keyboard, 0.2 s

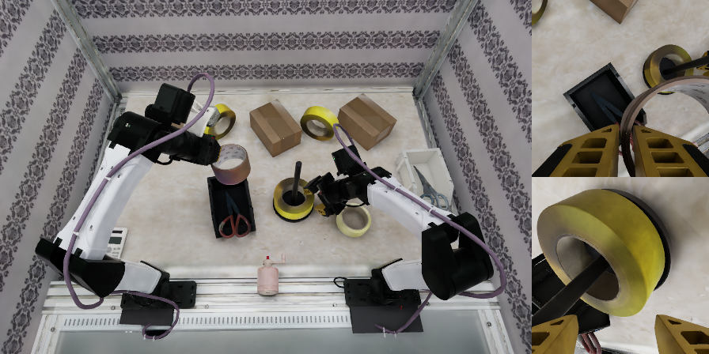R 126 867 414, -53 83 17, 57 51 -65, 47. L -135 656 439, 39 84 37, 89 -24 -40, 7. Camera 961, -1 87 49, 100 1 0

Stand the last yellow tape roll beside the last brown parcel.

L> x7
